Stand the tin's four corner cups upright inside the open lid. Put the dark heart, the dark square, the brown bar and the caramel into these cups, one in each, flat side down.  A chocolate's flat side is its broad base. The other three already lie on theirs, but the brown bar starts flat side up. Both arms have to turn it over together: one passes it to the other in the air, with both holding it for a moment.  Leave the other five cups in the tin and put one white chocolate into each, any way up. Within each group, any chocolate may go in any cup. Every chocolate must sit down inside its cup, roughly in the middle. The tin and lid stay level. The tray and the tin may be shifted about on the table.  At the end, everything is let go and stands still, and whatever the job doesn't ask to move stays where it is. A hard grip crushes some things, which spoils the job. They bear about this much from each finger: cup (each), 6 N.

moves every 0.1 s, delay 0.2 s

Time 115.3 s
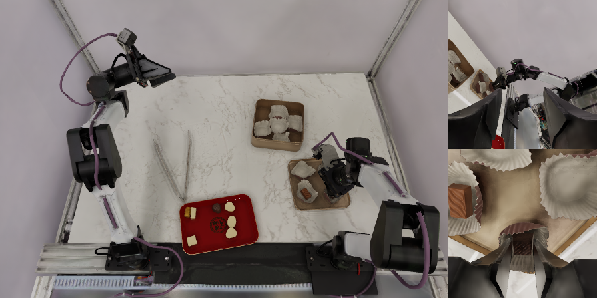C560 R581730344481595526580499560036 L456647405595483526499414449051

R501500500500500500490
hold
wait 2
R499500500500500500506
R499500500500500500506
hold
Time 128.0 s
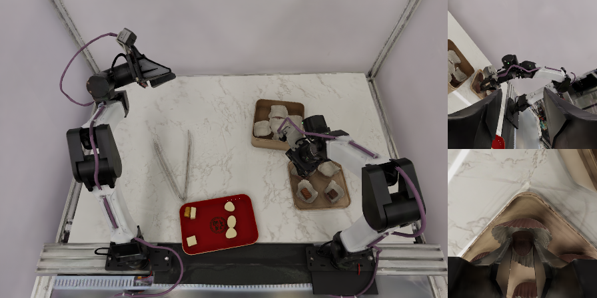C560 R558730363477594523569499572025 L456647405595483526499414449051

R500500505
R501500505500501499514
R501500505500501499505
R501500505
R501500503
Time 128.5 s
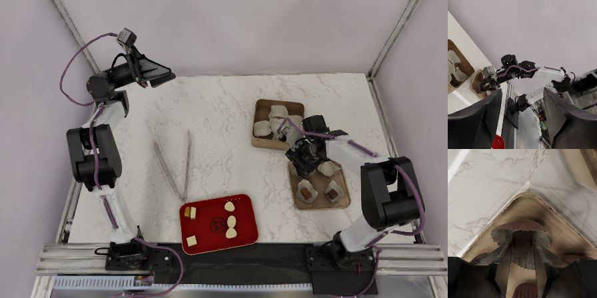C560 R558730364477594523569499572035 L456647405595483526499414449051

hold
hold
hold
R500487500504500501500
R500473502510500502500
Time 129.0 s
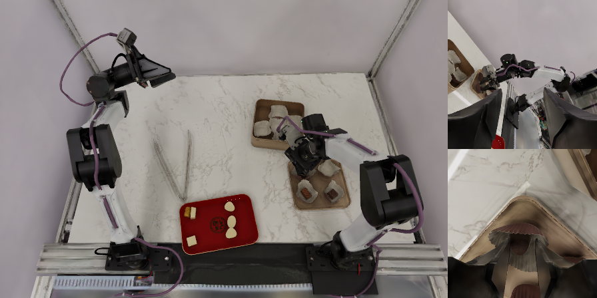C560 R558730365477594524569498572031 L456647405595483526499414449051

R489456496515505504500
R478444490519509506500
R462460472510517507508
R449483459500523507508
R446504451491529507512
R449513448487534506507
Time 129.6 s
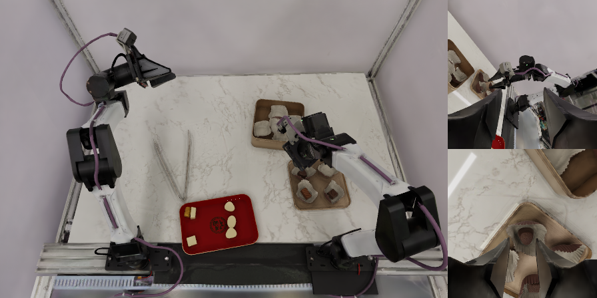C560 R547712362474586545576489564037 L456647405595483526499414449051

R453511450488537506510
R453509453489539506506
R451503457490540506510
R448499459492541507506
R447502458492541506510
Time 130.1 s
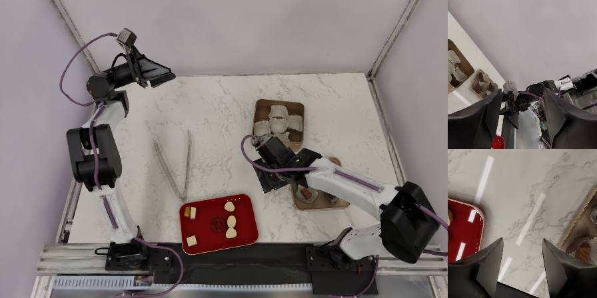C560 R523715342482591538592502538050 L456647405595483526499414449051

R447506455492540505506
R455514458494534503505
R462519464496528502500
R476520474498521501500
R484516483499515500500
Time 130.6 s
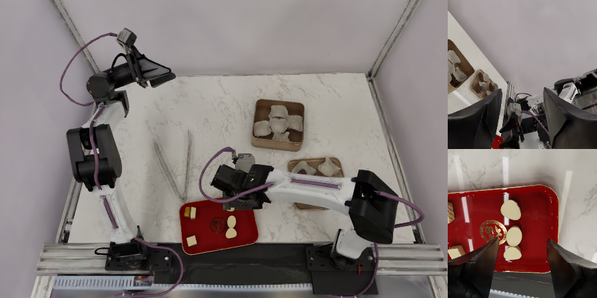C560 R498718325488593534599512502060 L456647405595483526499414449051

R493508492501510500500
R498502497502506500500
R502499499502504499500
R503499500502502498500
R504499499502501498500
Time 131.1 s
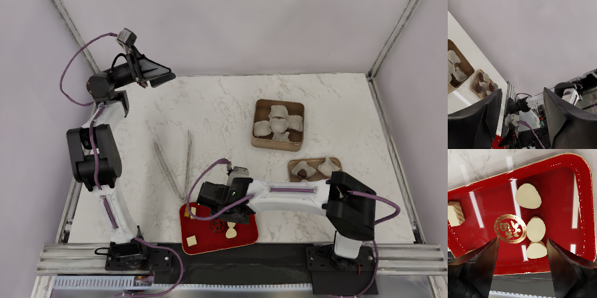C560 R493722321491594533599513489060 L456647405595483526499414449051

R504500499502500497500
R505501498502500497500
R505501499501499497500
R503501500
R502501500
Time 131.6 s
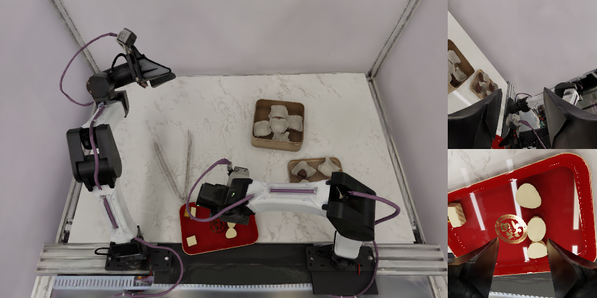C560 R494722321493593535599512488060 L456647405595483526499414449051

hold
hold
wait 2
R502507500499500498494
R503514501499500496494
R503514501499500496488
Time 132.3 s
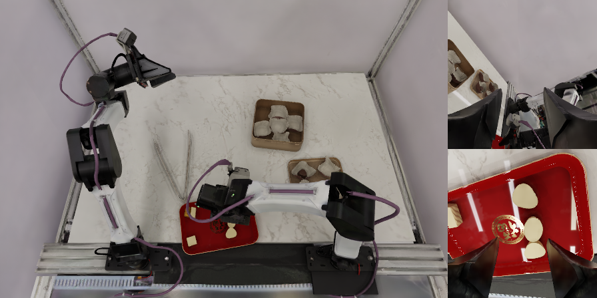C560 R494722321494593535599511488059 L456647405595483526499414449051

R503515500499500496492
R503512501499500496494
R503512501499500497500
R502509501
R502507501499500498500
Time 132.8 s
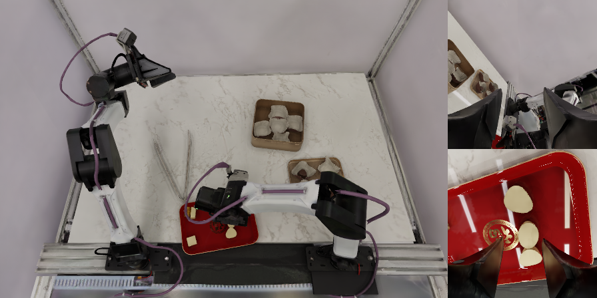C560 R496728321500594534599504488047 L456647405595483526499414449051

R501507501
R502509501499500497500
R502510501499500497500
R501508501
R501504501
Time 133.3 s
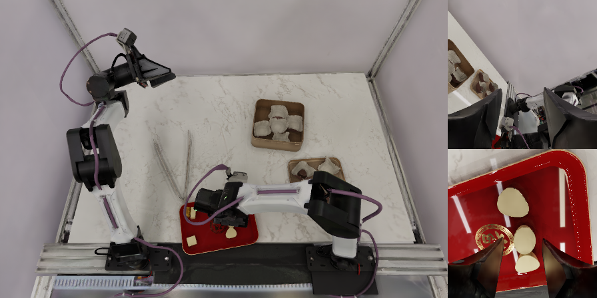C560 R496731320503595532599500488047 L456647405595483526499414449051

hold
R500500502500500500494
R500500502500500500494
R499500502500500500488
R500500502500500500488
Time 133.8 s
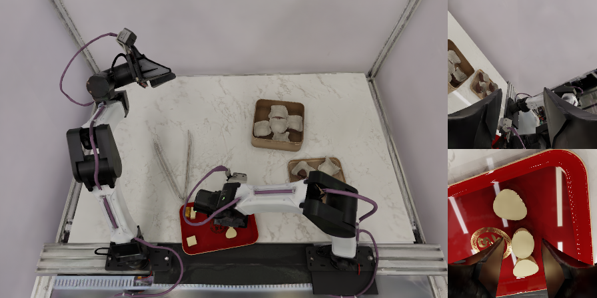C560 R497732320504595532599499488042 L456647405595483526499414449051

R500500502500500500488
R500500501500500500488
R500500501500500500488
R500500501500500500488
R500500501500500500488
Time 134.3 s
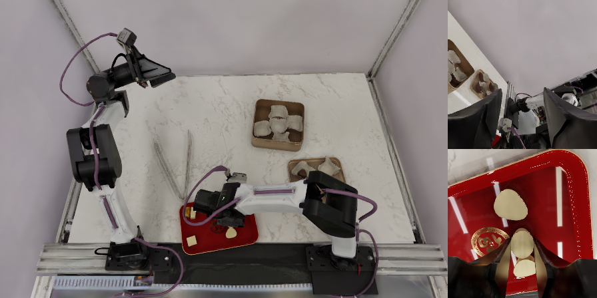C560 R497732320504595532599499489027 L456647405595483526499414449051

R500500500500500500494
R500500500500500500494
R500500500500500500494
R500500500500500500504
hold
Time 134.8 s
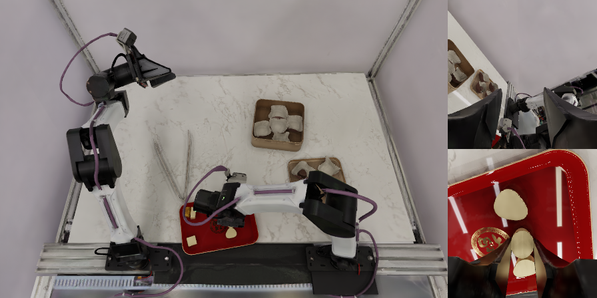C560 R497732320504595532599499489027 L456647405595483526499414449051

hold
R497485501502500505500
R495470502503500510500
R496450511505499516500
R497432520507498520500
R511439539507494515500
R524455554506490507500
R534473564504486498500
R535481565503482495500
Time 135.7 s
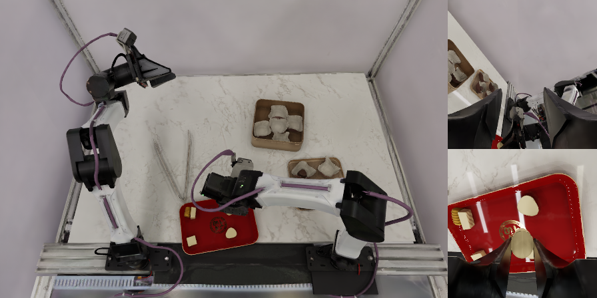C560 R498713331488591540598517490027 L456647405595483526499414449051

R530479564503479497500
R526477564504477498500
R525480566504476498500
R524484567504476497500
R524489567503476496500
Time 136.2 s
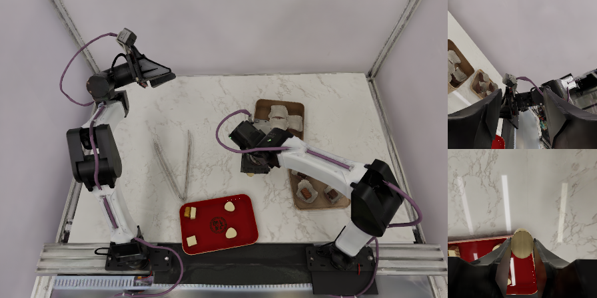C560 R515706360490590542600509503027 L456647405595483526499414449051

R524490568503476496500
R525493568504476497500
R526496567504476497500
R527502565503476497500
R525505565503477497500
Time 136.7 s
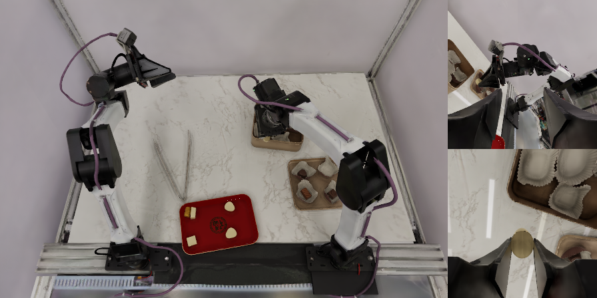C560 R529703389489589544597501522027 L456647405595483526499414449051

R519511555503479498500
R515516545502481498500
R507517529502484500500
R500514522502487502500
R494506512502490503500
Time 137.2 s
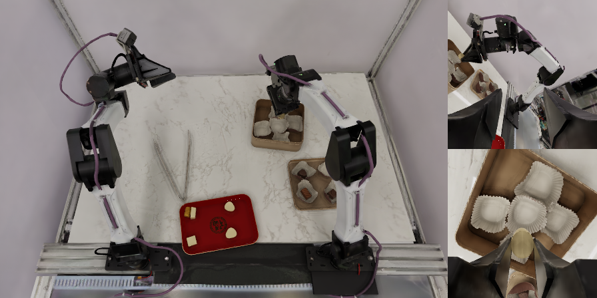C560 R542710412488590543592493539027 L456647405595483526499414449051

R490498510504493505500
R489492509504495506500
R489491508504496506500
R489491507504497506500
R489493506503497506500
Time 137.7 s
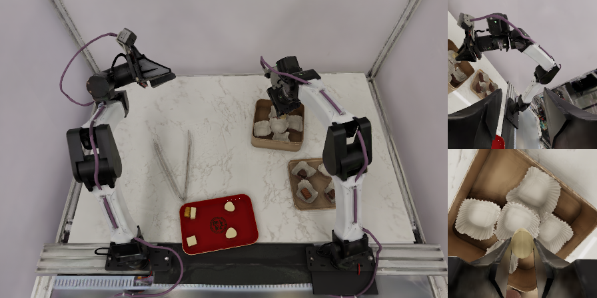C560 R543713413487590541589493545027 L456647405595483526499414449051

R491494505503498505500
R494495504502499503500
R496496503
R498497502
R500498501
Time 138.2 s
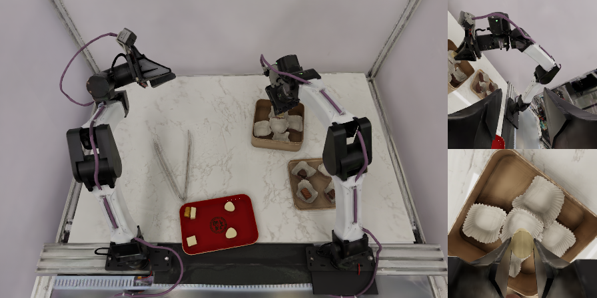C560 R540712415482589542588496547027 L456647405595483526499414449051

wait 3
R501510500498500499500
R501521500495500499500
R501530499493500498500
R501538497491500497500
R502536494491500497500
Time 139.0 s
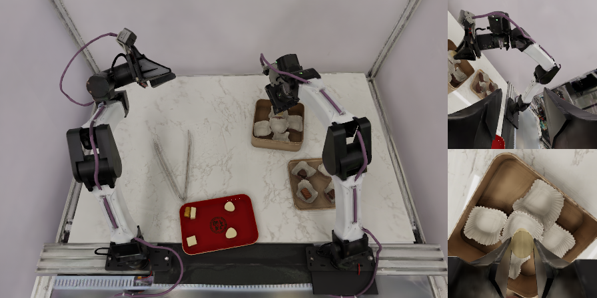C560 R540714416482589542588496547027 L456647405595483526499414449051

R502530494493500498500
R503524494494500498500
R502524494494500498500
R502526494494500498500
R502528494493500498500
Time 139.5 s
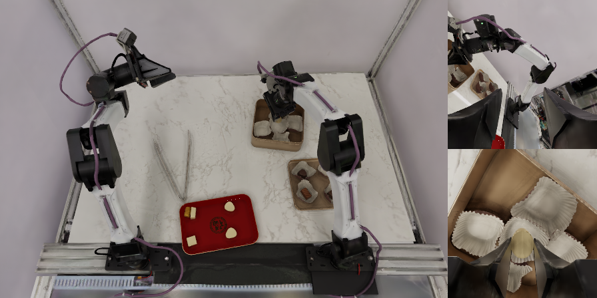C560 R540723415484592535588497547027 L456647405595483526499414449051

R502522494494500498500
R502517495495500499500
R501510496497500499500
R501507496
R501506496
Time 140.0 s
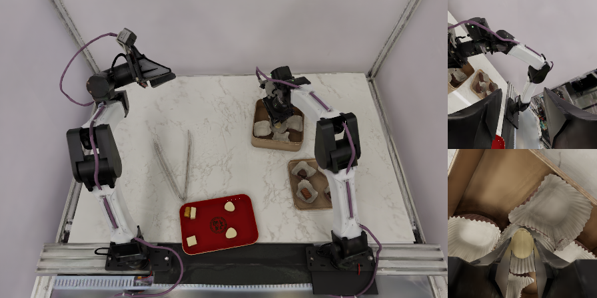C560 R540730414485594531588499547027 L456647405595483526499414449051

R502506496
R502506497498500499514
R502506496498500499506
R501506496
R501506496
R501505497
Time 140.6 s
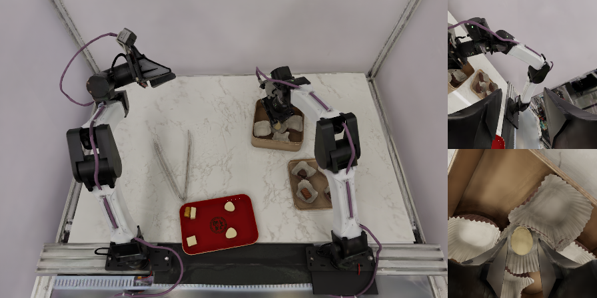C560 R540730414485594531588499547033 L456647405595483526499414449051

R502505497
R502504497
R501489499501500500500
R500475500504500501500
R500454502509500502500
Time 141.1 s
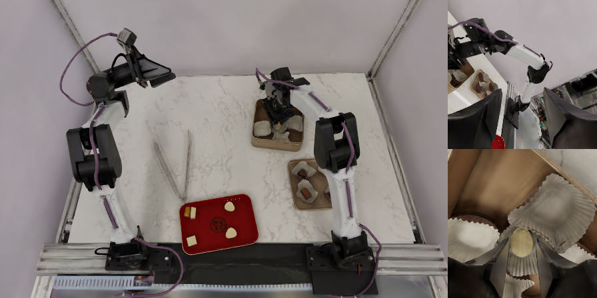C560 R540731414485594530588499547033 L456647405595483526499414449051

R500433505514500504500
R490421491516498505500
R480418479517495505500
R467440456512491504507
R453463443507488503507
R447483433503486502510
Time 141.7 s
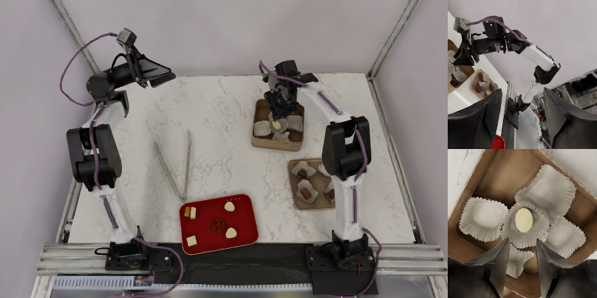C560 R539713408482590540587496549034 L456647405595483526499414449051

R448490432502487502505
R452489433502489503508
R453484435503491504505
R452482436504491505508
R452483435503491505506
